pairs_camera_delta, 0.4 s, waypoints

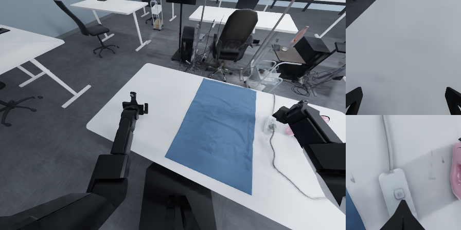R 640 26 588, 33 24 91, 65 65 -40, 0. L -231 -71 647, -7 -45 89, 99 6 10, 100. Base. Camera 590, -1 -51 -86

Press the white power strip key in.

R: position x=+4 y=+3 z=+8 rotation rx=-0.8 ry=-0.1 rz=+0.4 | L: position x=+0 y=+0 z=+0 grip=-1 | base forward=+0 left=+0 turn_left=+0.0
